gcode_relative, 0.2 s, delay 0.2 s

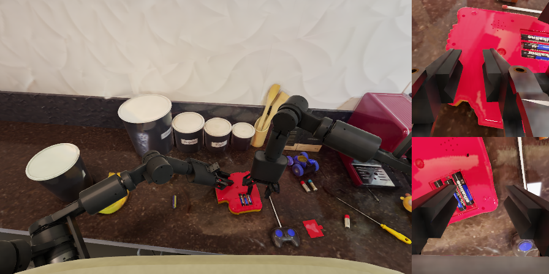R 502 -191 67, 0 2 -100, -24 -97 -2, 50. L 575 -88 47, 24 -73 -64, -95 -31 0, 22. Base. Camera 115 1 710, 73 0 -68, 0 -100 0

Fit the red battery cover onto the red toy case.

T1 G91 G1 X-11.9 Y-32.1 Z-2.8 A0.0 B0.1 C-11.1 S51.5
T2 G91 G1 X0.5 Y0.2 Z-0.8 A0.0 B0.0 C0.0 S21.0
